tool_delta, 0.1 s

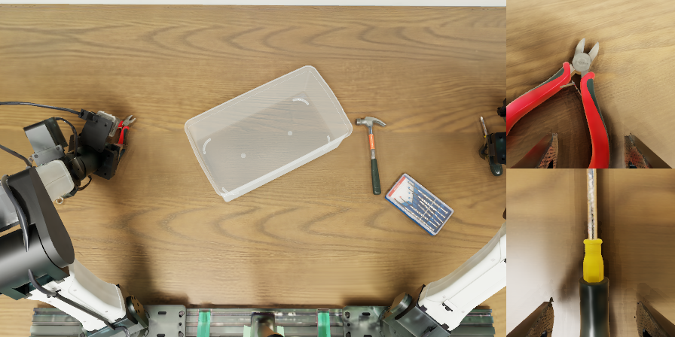R 542 883 331, -2 97 24, 100 1 7, 51. L -305 881 346, 27 75 61, 92 0 -40, 43. Camera 903, 0 95 31, 100 0 0

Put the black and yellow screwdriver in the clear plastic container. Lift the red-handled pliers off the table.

R499499501500500501499 L497502501500499500499
